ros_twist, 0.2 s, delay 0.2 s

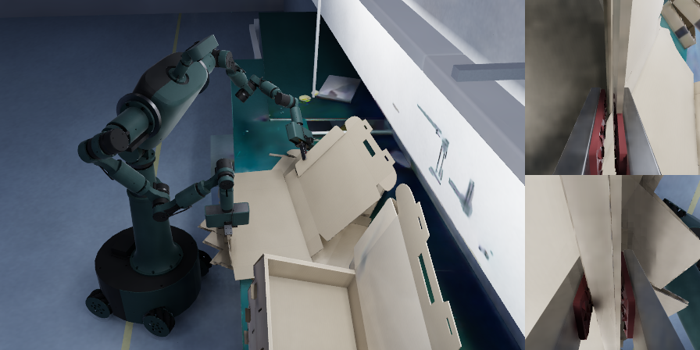R 317 -206 64, -11 21 -97, -89 -46 0, 11. L 471 278 135, 43 -75 -50, -41 -66 63, 4. Camera 910 -1477 1277, -28 78 -56, 94 34 0

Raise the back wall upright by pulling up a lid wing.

right_twist: {linear: {x: -0.053, y: 0.023, z: 0.000}, angular: {x: 0.00, y: -0.01, z: -0.27}}
right_gripper: {position: 0.000}
left_twist: {linear: {x: 0.025, y: -0.036, z: 0.024}, angular: {x: 0.13, y: -0.35, z: -0.32}}
left_gripper: {position: 0.000}
